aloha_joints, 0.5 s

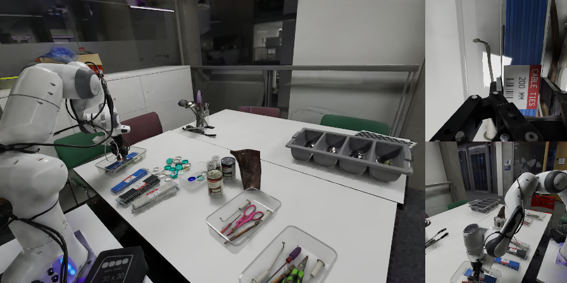R joints 34 40 17 -101 -16 138 44, 431 493 51, -1 -2 -100, -26 96 -2, 48. Camera 27 -674 627, 65 64 -41, 68 -73 -7
[0.588, 0.693, 0.293, -1.761, -0.285, 2.407, 0.772, 0.55]

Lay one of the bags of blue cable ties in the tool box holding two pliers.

[0.594, 0.730, 0.288, -1.726, -0.288, 2.426, 0.772, 0.10]
